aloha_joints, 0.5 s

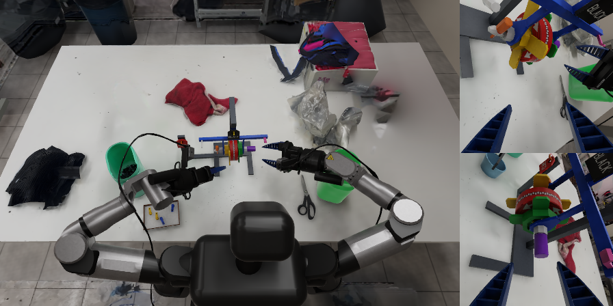R joints -86 -94 82 -112 16 -24 -37, 454 -100 171, 41 82 -40, 67 3 74, 50. L joints -81 109 -56 -138 113 30 28, 355 94 209, 49 -68 -55, -8 -66 74, 65. Camera -125 43 1157, 51 0 -86, -1 -100 -1
[-1.419, 1.898, -0.984, -2.417, 1.974, 0.531, 0.488, 0.64, -1.500, -1.640, 1.426, -1.954, 0.279, -0.417, -0.650, 0.49]

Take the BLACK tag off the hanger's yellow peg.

[-1.764, 1.506, -1.098, -2.116, 1.821, 0.951, 0.377, 0.64, -1.500, -1.640, 1.426, -1.954, 0.279, -0.417, -0.650, 0.49]
